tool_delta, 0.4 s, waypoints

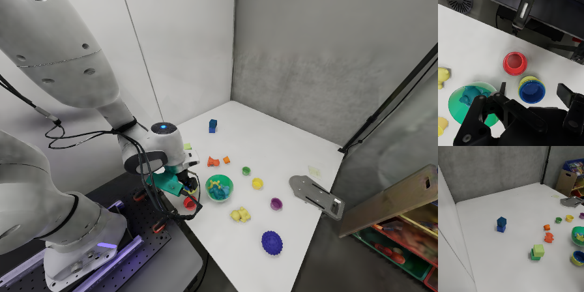R -154 575 323, 0 100 1, -92 0 40, 87. Camera 734, 1 69 72, 100 -2 0

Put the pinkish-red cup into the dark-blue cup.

R511477575500500499500
